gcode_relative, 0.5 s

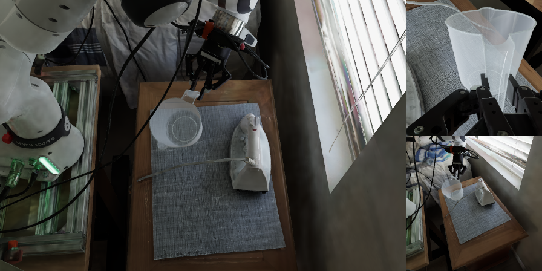R 354 132 153, -46 -62 -64, -83 56 6, 25. Camera 331 -498 1036, 3 49 -87, 100 -7 0

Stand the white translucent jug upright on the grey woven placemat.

G91 G1 X-1.1 Y6.0 Z-58.4 A-12.5 B8.4 C0.7 S0.3
